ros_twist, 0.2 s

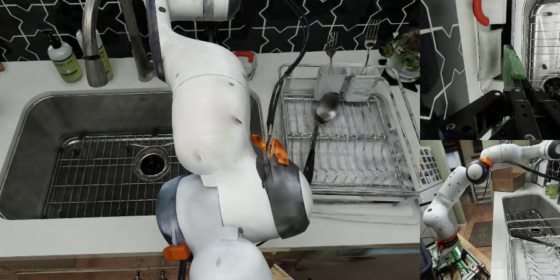R 609 -540 166, 15 -14 -98, -62 76 -20, 5. Camera 138 -32 778, 37 -38 -85, -74 -67 -2

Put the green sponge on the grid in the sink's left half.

twist: {linear: {x: 0.001, y: -0.001, z: -0.007}, angular: {x: 0.00, y: 0.01, z: 0.02}}
gripper: {position: 0.000}
